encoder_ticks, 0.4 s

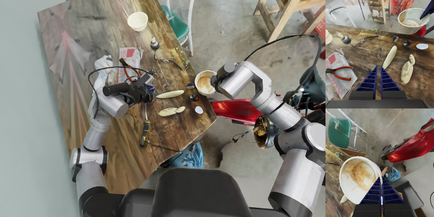R joints -75 -50 50 -85 -64 83 -7, 529 -178 77, 40 0 -92, -54 -81 -23, 6. L joints -41 42 -7 -107 54 81 104, 516 145 122, 56 -44 -70, -72 -67 -16, 12. Camera 150 1 862, 33 12 -94, 4 -99 -11
1194,1475,2619,1085,1319,2988,1974,6,1581,2522,1964,830,2664,2967,3230,12

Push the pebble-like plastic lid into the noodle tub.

1170,1521,2625,1262,1331,2948,1916,1,1491,2470,1887,956,2662,2949,3315,11
